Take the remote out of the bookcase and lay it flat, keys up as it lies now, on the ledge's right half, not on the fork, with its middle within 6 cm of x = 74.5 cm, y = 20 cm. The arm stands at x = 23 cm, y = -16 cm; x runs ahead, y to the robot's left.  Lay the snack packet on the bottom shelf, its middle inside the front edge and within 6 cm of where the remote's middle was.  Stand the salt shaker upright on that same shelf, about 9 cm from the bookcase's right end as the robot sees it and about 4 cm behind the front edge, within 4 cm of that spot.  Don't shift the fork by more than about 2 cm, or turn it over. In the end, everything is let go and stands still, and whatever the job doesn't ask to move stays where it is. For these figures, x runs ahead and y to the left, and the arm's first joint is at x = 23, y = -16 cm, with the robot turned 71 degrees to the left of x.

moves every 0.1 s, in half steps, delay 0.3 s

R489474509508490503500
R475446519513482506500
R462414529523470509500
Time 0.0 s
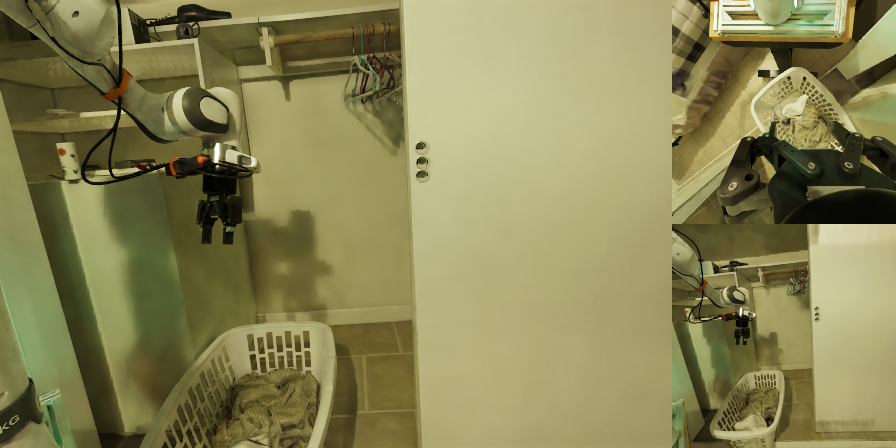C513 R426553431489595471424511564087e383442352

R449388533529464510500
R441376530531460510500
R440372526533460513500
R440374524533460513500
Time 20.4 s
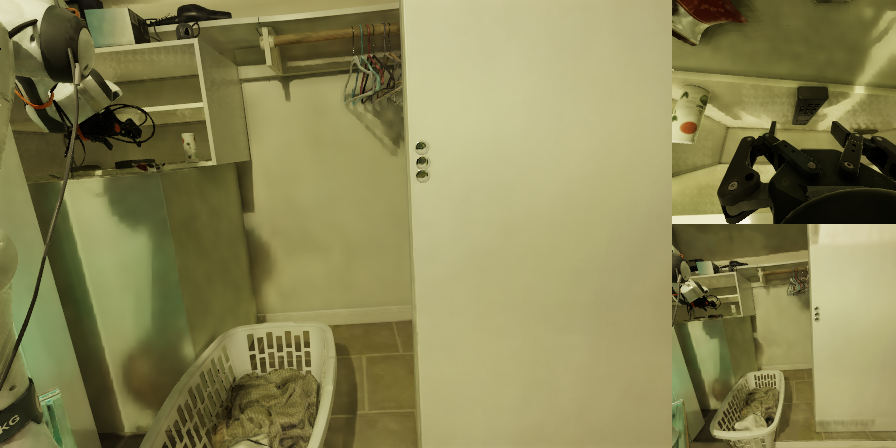C513 R326490536495564576400501492087e382453382

R487504524
R493504523
R495504522
R495504520
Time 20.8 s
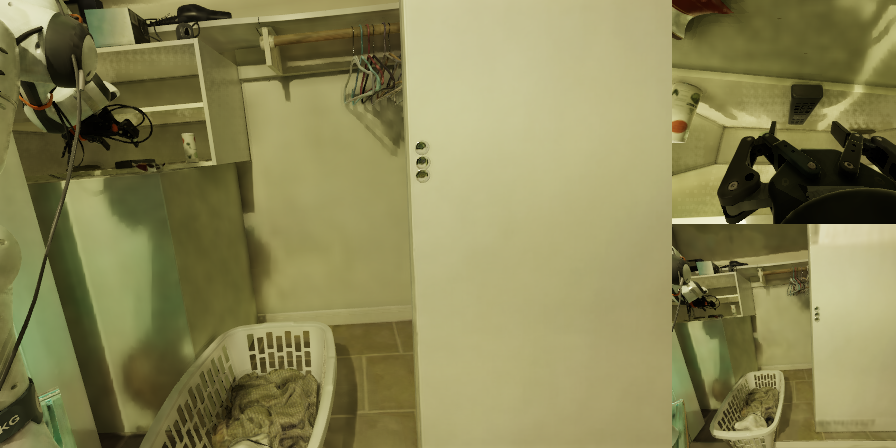C513 R323490537494564576400502491087e381454384

R495504520
R496504518
R496502514
R497500508
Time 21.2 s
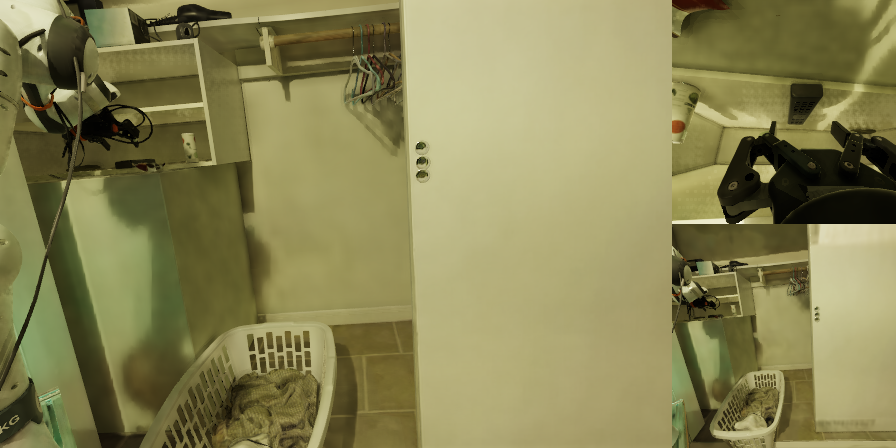C513 R323490538494564576400501491087e381455385

hold
hold
R501498496
R501498496
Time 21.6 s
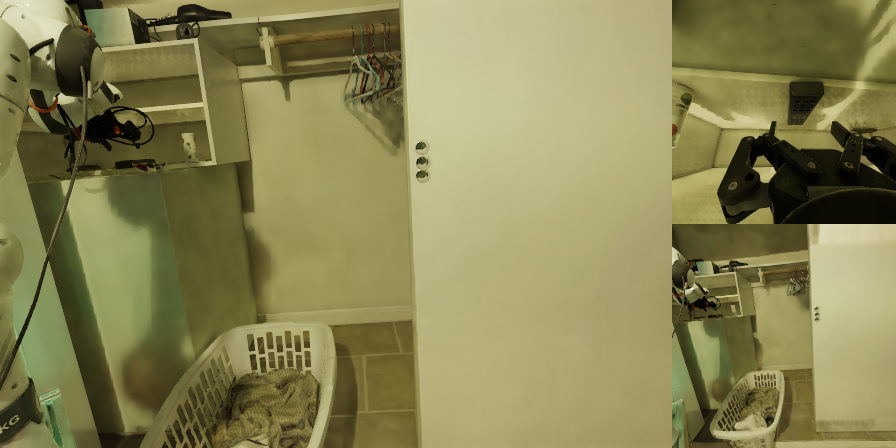C513 R322491540493565576400499491087e382457387

R503500496
R503500496
R503500496
R503500496
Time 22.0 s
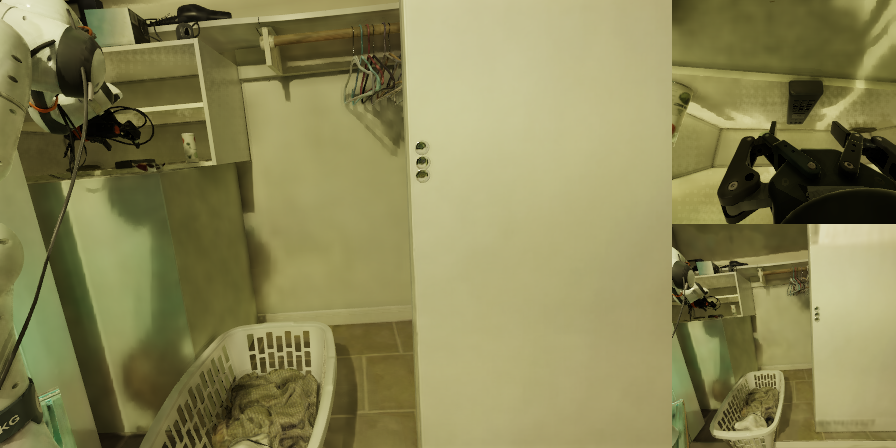C513 R322490540493565576400499491087e382457388

R503500496
R503500496
R496500514
R492502531
R488530543
R485558550
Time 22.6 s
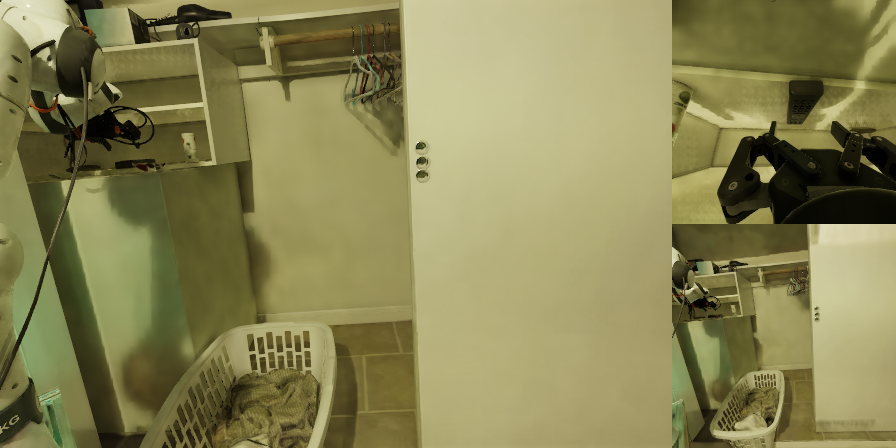C513 R322491540493565576400500491087e382457388

R488560545
R488560543501500506500
R486552541503500508500
R485532532505500509460
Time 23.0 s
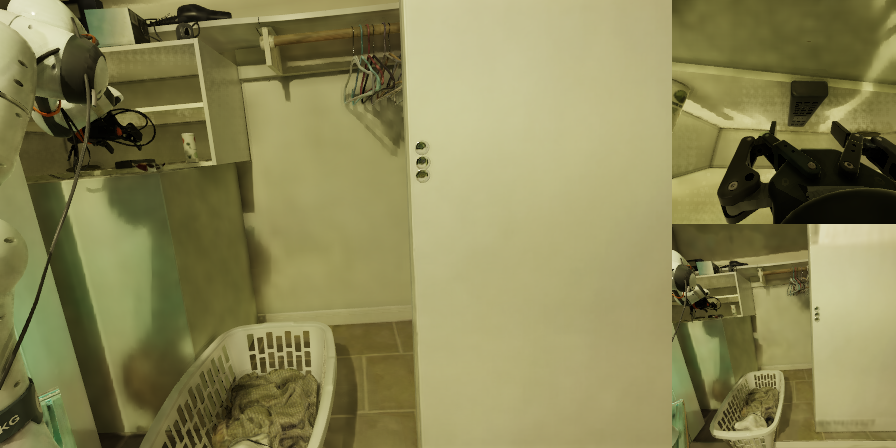C513 R322494543495565575400503491087e381459391

R485518524505500509460
R485504518505500509460
R486498516505500509460
R486496514505500507460
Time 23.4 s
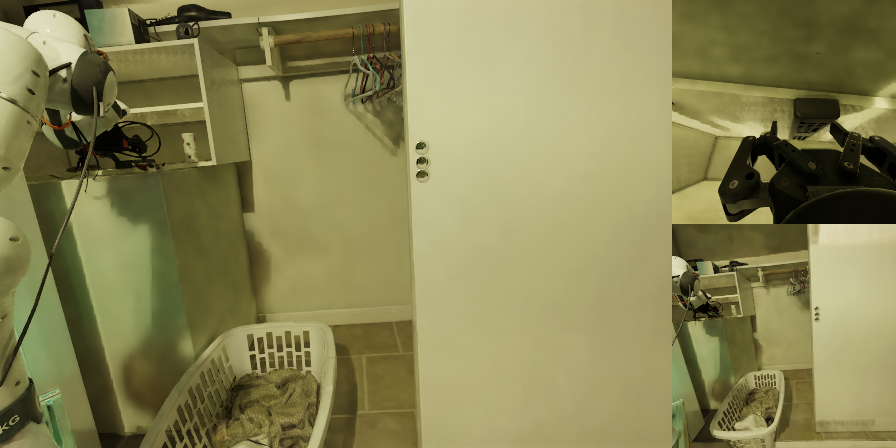C513 R322502547495567575400503491079e381463395

R488500514505500507460
R488500512505500507460
R493500509503500505460
R495500505
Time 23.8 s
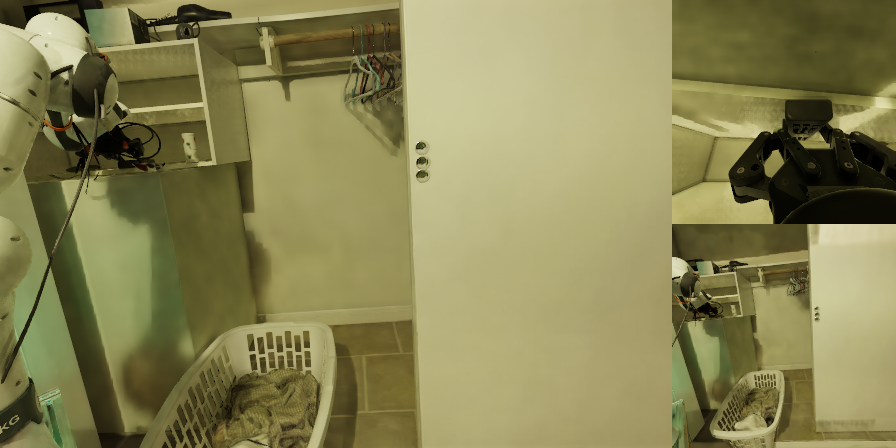C513 R322502547495566575400502491054e380463396

hold
hold
hold
R515482496
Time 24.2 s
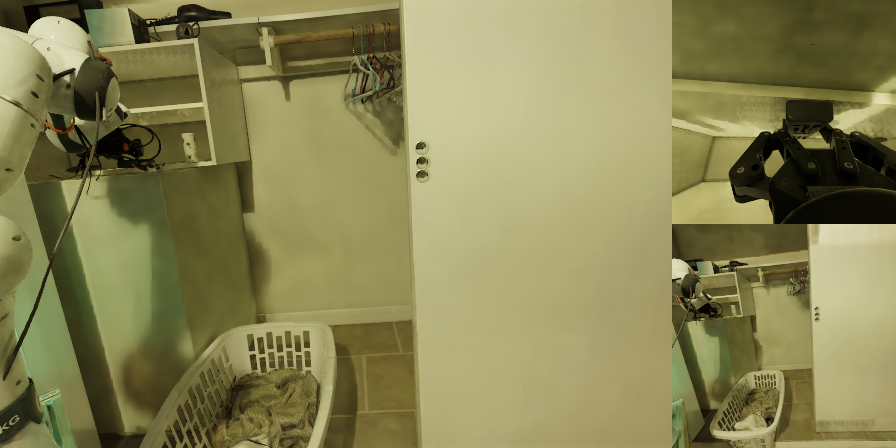C513 R321502549493564576400500491054e380464397

R529462496
R558462492
R585468486498502500490
R598478477
R599486469496502497490
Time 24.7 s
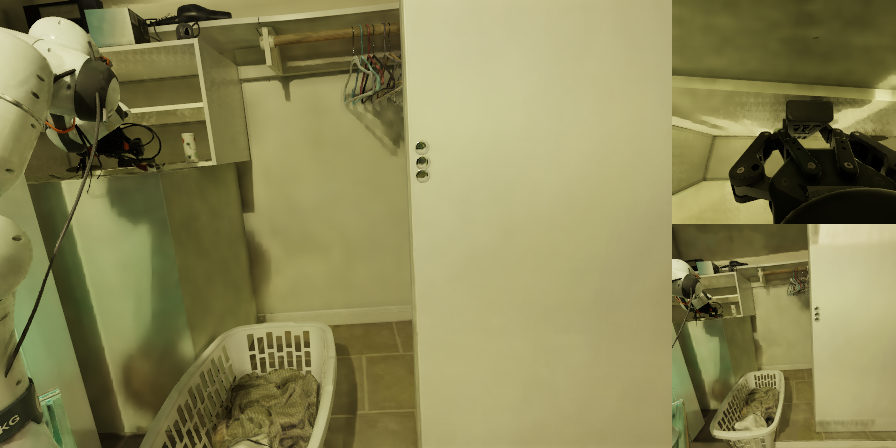C513 R322501550493564577400500492054e381464397

R588494462
R574498458
R559498456496500497490
R545498456
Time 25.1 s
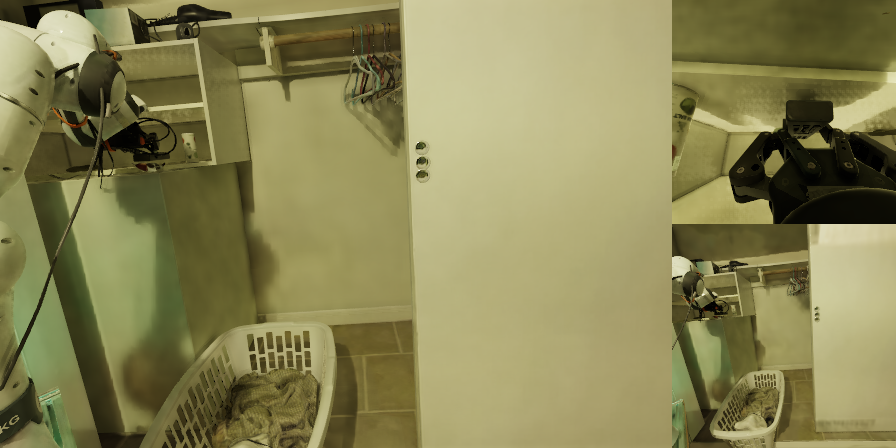C513 R335498552495563577400498495054e385463395

R532506458495498495490
R524512459495498495490
R519516462495498495490
R517516464
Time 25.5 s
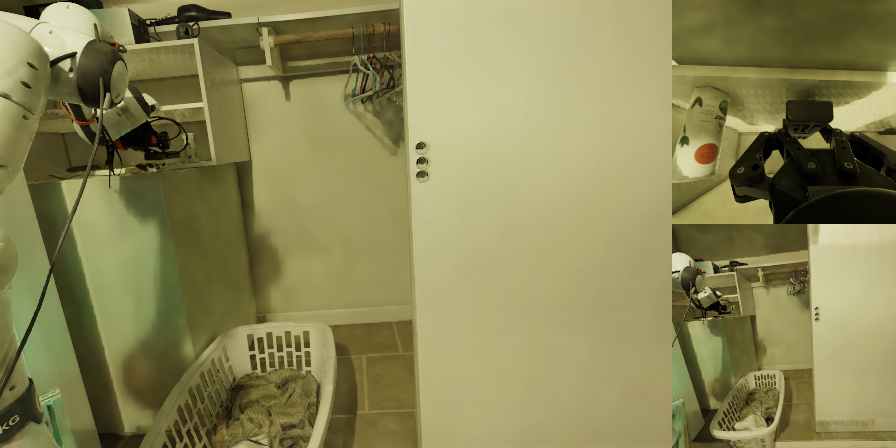C513 R344498551496563578400498496054e388461392

R519514466
R521512469
R522510469
R521506469
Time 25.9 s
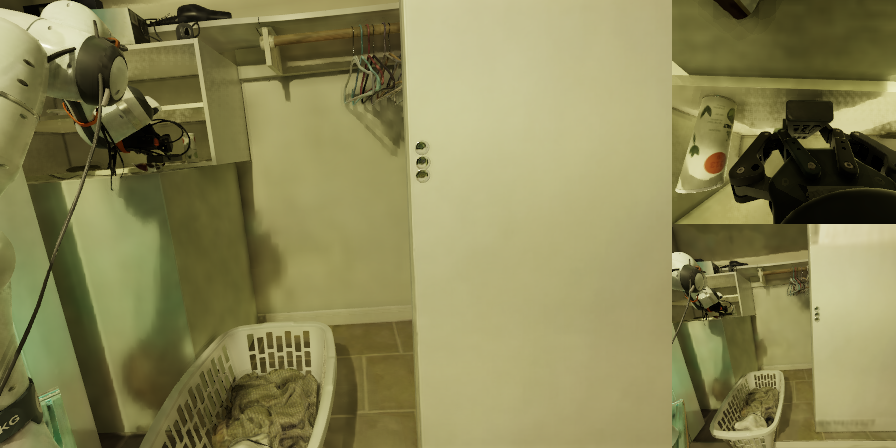C513 R346500550496564577400498496054e389460391

R516502470
R516502470
R514502470
R514502470
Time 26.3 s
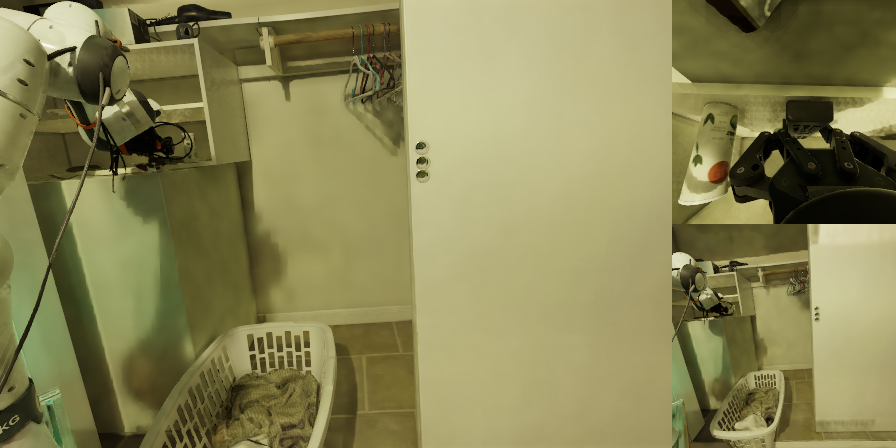C513 R347502550495564577400498496054e389460391

R514502470
R512500473
R505500477
R498500484
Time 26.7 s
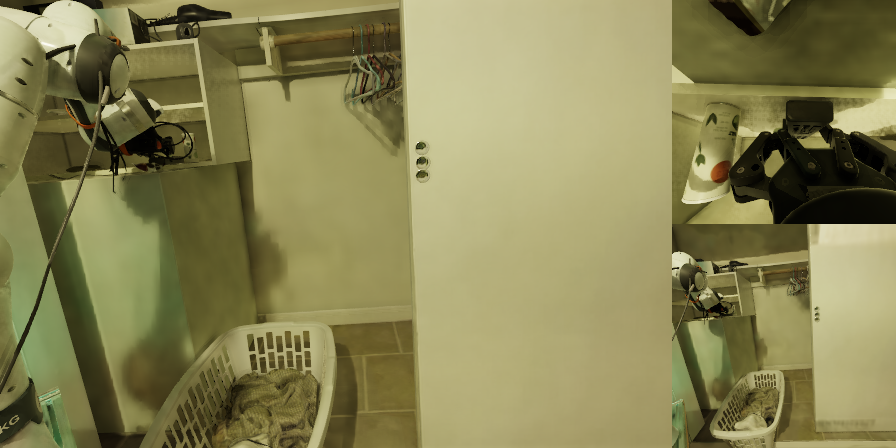C513 R348502549496564577400498496054e390459390

R495502491
R494502499
R495502503
R497502506
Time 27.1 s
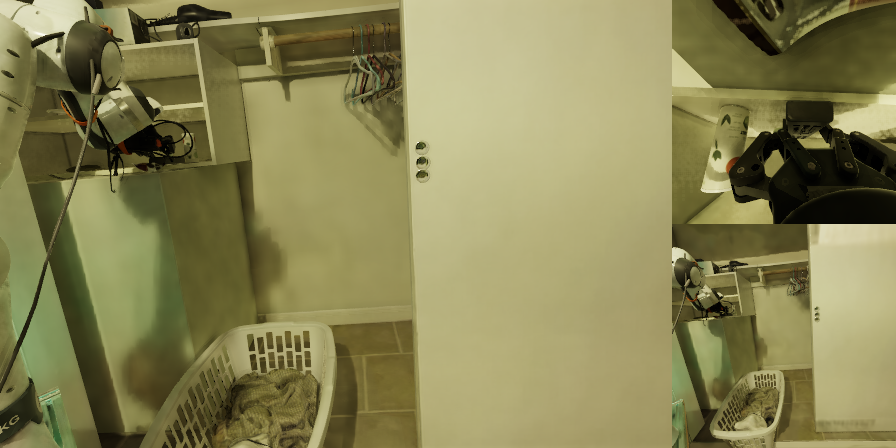C513 R349502546497565576400500496054e389457387

R497502506
R497502506
R497502506
R497502506
R497502508
R497502508
R497502508
R497502506500500502533
R497502506500500502533
R499500506500500502533
